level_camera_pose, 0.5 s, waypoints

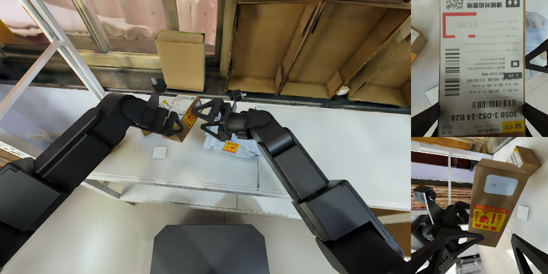R -14 432 306, -92 25 29, 27 96 5, 83. L -104 462 302, 48 84 24, 83 -35 -44, 72. Base. Camera 651, 0 87 50, 100 0 0
R496608327408525529527596505083 L474616326548584524583465456072 B500500500

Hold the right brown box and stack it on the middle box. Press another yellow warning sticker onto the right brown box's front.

R502601317402503519510593536077 L454618343543588523570484430055
